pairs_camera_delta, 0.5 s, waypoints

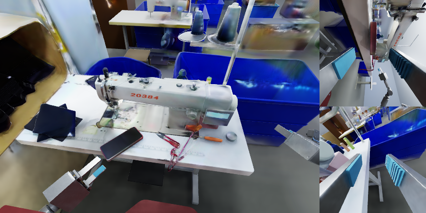R 464 92 563, -2 -37 93, 91 38 17, 44. L -235 228 590, 63 -55 55, 0 -70 -71, 64. Base. Head 9 46. Camera 586, 0 -70 -71

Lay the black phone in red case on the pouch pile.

R: position x=-1 y=+1 z=+0 rotation rx=+0.0 ry=-0.2 rz=+0.1 grip=+1 | L: position x=+15 y=-11 z=+18 grip=-1 | base forward=+0 left=+0 turn_left=+0.1 | head pan=-0.1 tilt=-0.1
